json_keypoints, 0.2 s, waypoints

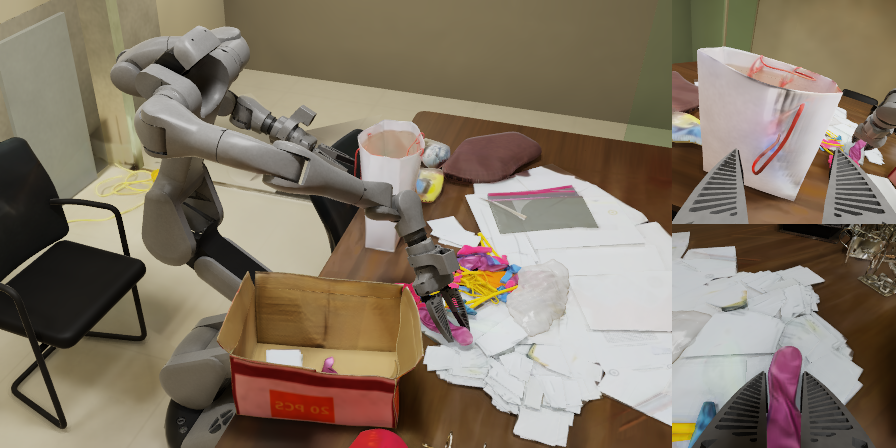R 715 -103 34, 55 -34 -76, -52 -85 0, 46. L 298 266 215, 93 2 -36, 14 -94 30, 119. Camera 902 -1456 1265, -29 77 -56, 94 35 0
{"right": {"points": [648.2, -61.4, 124.6, 732.0, -74.4, 33.4, 697.3, -130.9, 33.7]}, "left": {"points": [186.7, 264.2, 259.1, 308.0, 200.9, 236.5, 288.9, 331.7, 194.3]}}

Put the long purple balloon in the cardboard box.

{"right": {"points": [646.9, -62.3, 135.9, 722.0, -89.5, 44.7, 704.2, -118.0, 44.8]}}
